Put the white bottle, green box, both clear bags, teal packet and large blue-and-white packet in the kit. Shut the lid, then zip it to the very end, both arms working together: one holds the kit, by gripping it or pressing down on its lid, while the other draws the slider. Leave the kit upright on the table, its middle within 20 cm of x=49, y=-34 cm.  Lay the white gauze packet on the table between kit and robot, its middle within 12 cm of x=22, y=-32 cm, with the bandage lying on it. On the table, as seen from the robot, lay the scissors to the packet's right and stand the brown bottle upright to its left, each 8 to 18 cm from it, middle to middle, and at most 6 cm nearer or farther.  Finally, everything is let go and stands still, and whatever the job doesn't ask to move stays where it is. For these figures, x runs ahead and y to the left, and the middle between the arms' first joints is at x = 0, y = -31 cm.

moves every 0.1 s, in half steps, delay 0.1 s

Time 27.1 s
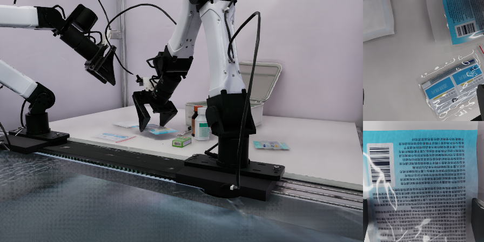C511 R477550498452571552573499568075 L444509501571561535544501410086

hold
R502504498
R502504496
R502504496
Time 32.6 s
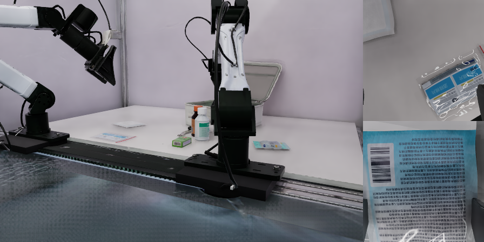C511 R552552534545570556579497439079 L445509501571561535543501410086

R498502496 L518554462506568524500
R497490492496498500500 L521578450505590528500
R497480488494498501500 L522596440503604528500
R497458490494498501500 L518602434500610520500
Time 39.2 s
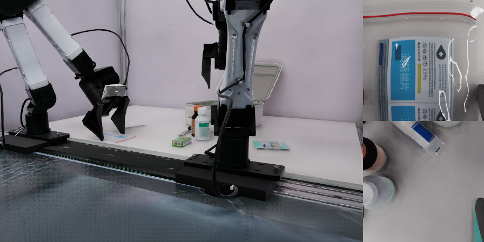C511 R537514476509561579599499490085 L448551481558568456440499420081

L494500503503500506460
L492500503503500506460
L494494503503500506460
L494490503503500506490
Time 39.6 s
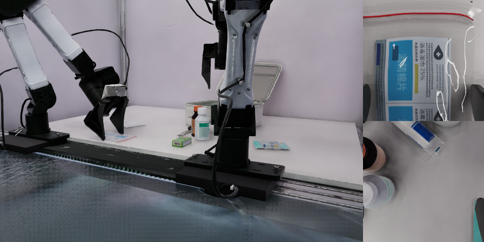C511 R537514476509561579599499489085 L448551481558568456440499420075

L494480503503500506490
L494470503
L496464504
L503460508
L509464509
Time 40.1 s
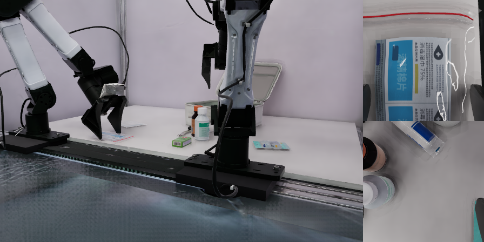C511 R537514476509561579599499489085 L446549480556570455440496420074

L511470509
L511476511
L513476511504500496490
L515476513506500495490
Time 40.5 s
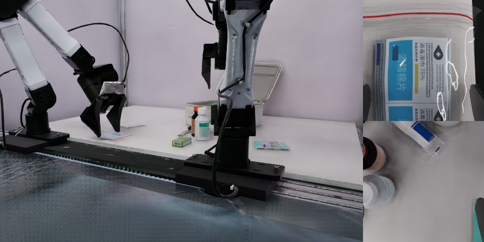C511 R537514476509561579599499489085 L446548480555570455440495420074

L517476512506500495490
L515478513506500495490
L509486507
hold
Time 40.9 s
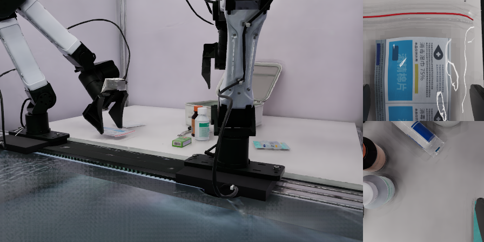C511 R537514476509561579599499489085 L448546482556570456440498420074

hold
hold
hold
hold
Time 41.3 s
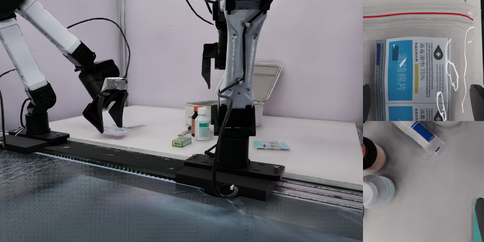C511 R537514476509561579599499489085 L447545482556571456440498420074

L505492506500498500490
L511484509500494502490
L535466529504488502490
L557452547504482502490
L587436568506474501490
L604432581506466503490
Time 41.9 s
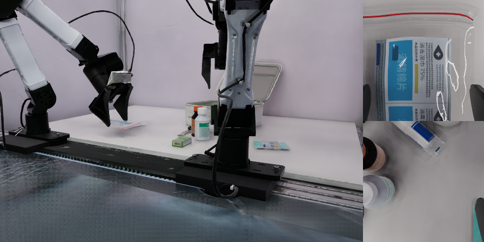C511 R537514476509561579599499489085 L453539487559571462444502417074

L617432587504460504490
L623432591504454504490
L633438594502448502490
L640444595502444502490
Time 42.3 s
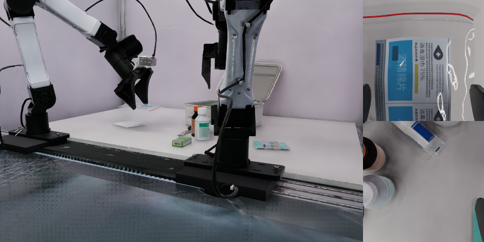C511 R537514476509561579599499489085 L472527500563573474458504409074

L650454594502442498490
L654464594501442494490
L659472591501440488490
L663476591500440484490
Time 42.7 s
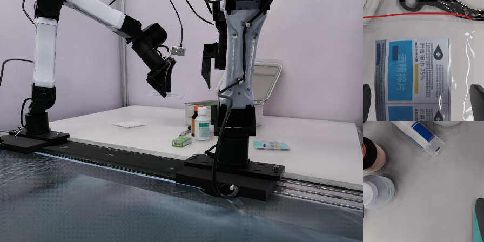C511 R537514476509561579599499489085 L495520514567574491480506402074

L667476589500440478490
L671474588501438472490
L671484584501432466490
L670492580501428464490
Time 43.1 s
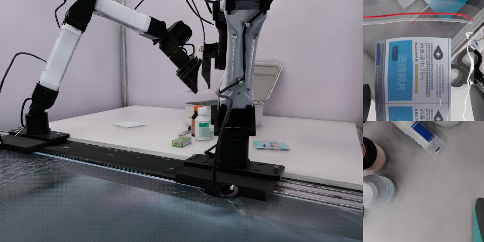C511 R537514476509561579599499489085 L520518527572569509507506400074

L654526558497430468490
L636556537496436474490
L592578517495448484490
L561582506495458490490
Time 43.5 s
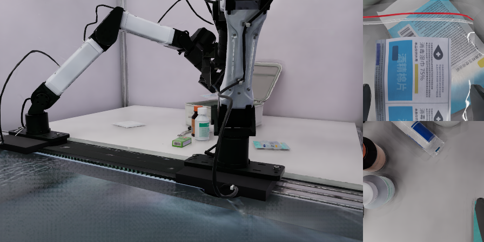C511 R537514476509561579599499489085 L543524534573562528534503406074

L535566505497470492490
L527544509501478490490
L525524514505484487490
L525518514507488485490
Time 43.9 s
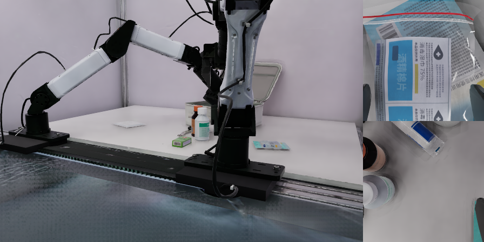C511 R537514476509561579599499489085 L546538533568565534545501410074

L521520510507492487490
L517526506505494491490
L511528505503494494490
L508526503504494496490
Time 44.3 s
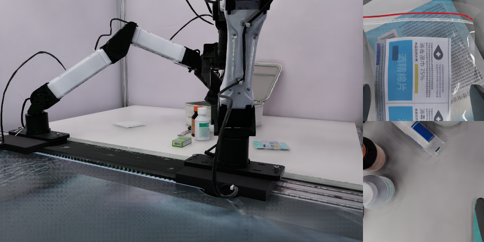C511 R537514476509561579599499489085 L548538534569563537546501411074

L508522503504494496490
L508520503504494496490
L508520501502494496490
L508520501502494496490
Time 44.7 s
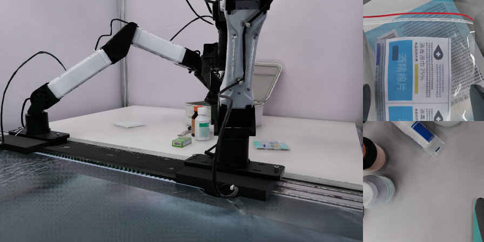C511 R537514476509561579599499489085 L548539534569562537547501412074

L508520501
L506514499
L504502502
L502494504
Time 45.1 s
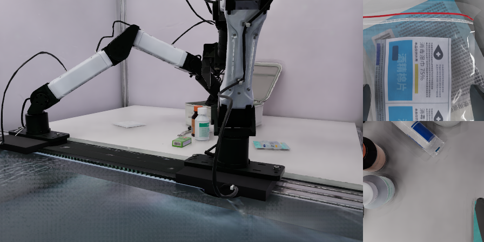C511 R537514476509561579599499489085 L549542534568562539549501413074

L502490504
L500492502
L498494502
L498494502
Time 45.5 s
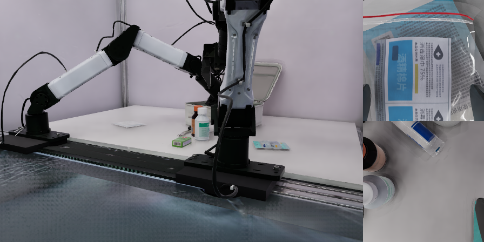C511 R537514476509561579599499489085 L549542534569561539549501413074

L498494500
L498494502
L498494502
L498494500
R500500500500500500484 L500494500500502500514
R500500500500500500484 L500494500500502500512
R500500500500500500489 L500494500500502500512
L500494498
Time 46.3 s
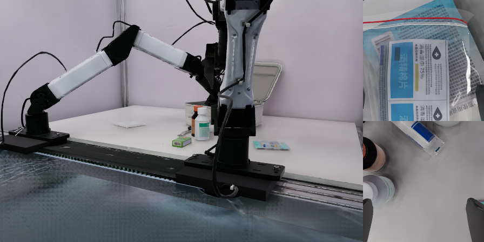C511 R537514476509561579599499489070 L549542534569561539549501413085

L500494498
L500494498
L500496498
L500494498
L500494498
L496486496500500502500
L494478497500500504500
L494456497
L498432500
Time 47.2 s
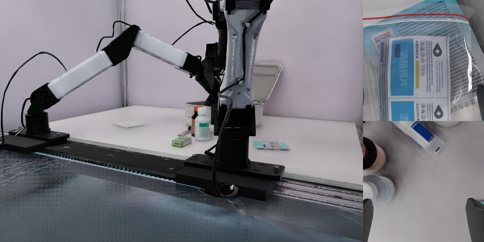C511 R537514476509561579599499489070 L548543534567563539549501413085

L484404504500502498500
L466384505502504496500
R495510494488498501500 L420382502498506500500
R489518487476496502500 L383390499496506504500
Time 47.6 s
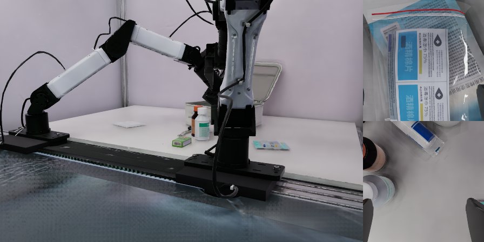C511 R537514476509561579599499489070 L545534532567564538548501412085

R477524486454490502500 L352408504497504506500
R464526485438486504500 L342422509496502504500
R453526486424482503500 L338442505
R448532477416480502500 L343450499
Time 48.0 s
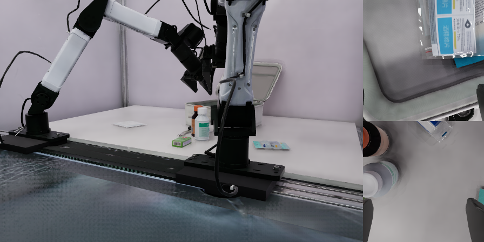C511 R534516477506575566600498493070 L522519532565567536547501412085

R447536469410480501500 L353460498502500496500
R450536461407480497500 L363464499503498492500
R456534460413482496500 L388472501505498489500
R462530457419484496500 L406480501505498491500
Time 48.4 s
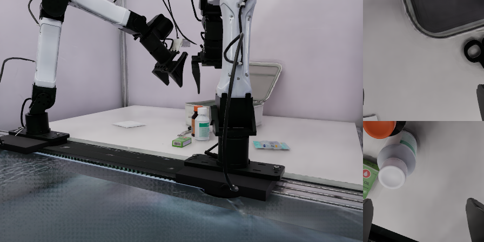C511 R526520480501594533600498504070 L495512530564567536549500413085

R470524457431488494500 L430488503505498491500
R474518458441488494500 L444494503505498493500
R478520464455490496500 L458500504503500494500
R483522471468492497500 L466498505503500494500
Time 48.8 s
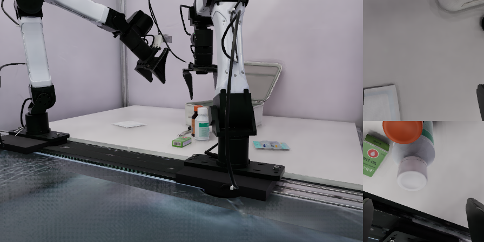C511 R521525481502600506599498511070 L481510529566565539551500414085

R493520471476496498500 L478498506504500496500
R497516470482498498500 L484500505
R498508474486498499500 L495500507
R498506474486498499500 L501504508
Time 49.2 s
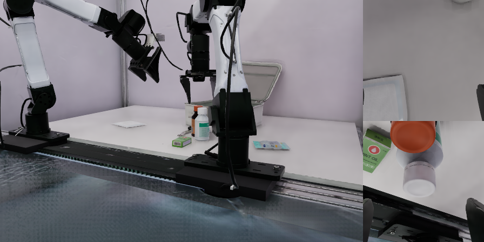C511 R519527480502600499599498513070 L476509529566563541552501414085

R500506474486498499500 L503504510
R500506474486498499500 L505506508
R500506474486498499500 L505506508
R498506474486498499500 L505506508
R498504474488498499500 L505506508
R498504478490498499500 L505508506
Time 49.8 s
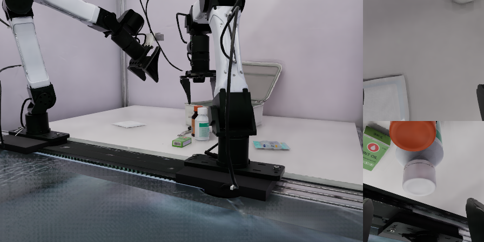C511 R519528479503600497599498513070 L476508529567562541552501414085

R498502484494498501500 L504508504
R501502490 L502510502
R501502494 L502510500
L500506500
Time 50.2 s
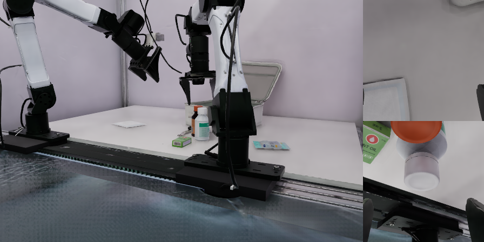C511 R519528477503600493599498514070 L477509530567562541551501414085

hold
hold
hold
hold
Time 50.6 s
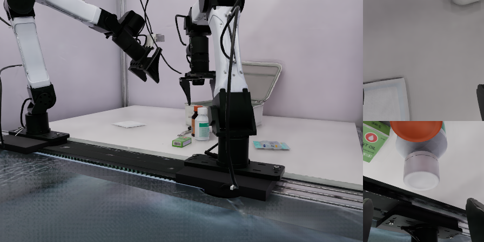C511 R519528477503600493599498514070 L477509530567562541551501414085

R502504498
R503510494504502500500
R504522496
R502528504510502501500
R499534514514502503500
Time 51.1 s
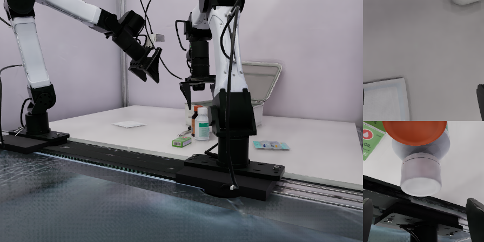C511 R520532474504599488599498514070 L477509530567562541551501414085

R498542518516502502500
R498544520516502502500
R498544522516502502500
R496538522514502503500
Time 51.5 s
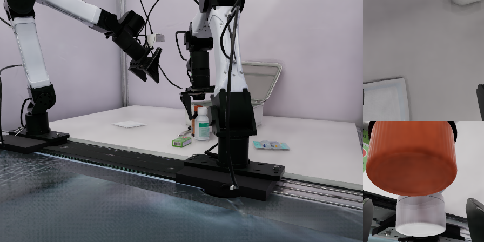C511 R520540472504599488599498515070 L477509530567562541551501414085

R496534522512502501500
R498526520510502501500
R498524516508502501500
R499518512
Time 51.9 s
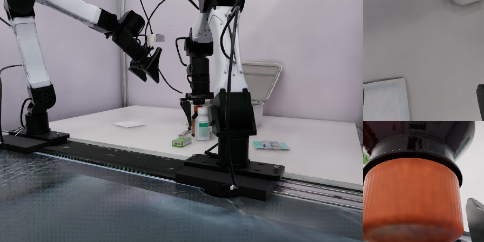C511 R520544473504600491599498514070 L477509530567562541551501414085

R499514512
R499508512
R499508512
R499506510
